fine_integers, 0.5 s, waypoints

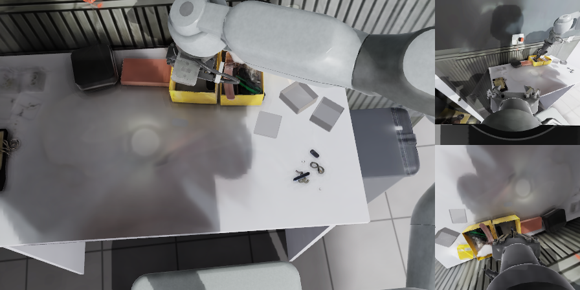R 621 21 65, 30 9 -95, 26 95 17, 7. L 297 449 200, 75 -32 -58, -38 -93 2, 89. Camera 112 4 915, 36 -3 -93, -9 -100 0
62094,2138,6494,4178,28178,1904,742,29749,44853,19986,25865,-4957,13232,8940

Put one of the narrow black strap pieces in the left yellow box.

62367,2301,4622,4239,28141,2075,0,29749,44853,19987,25864,-4957,13232,8940
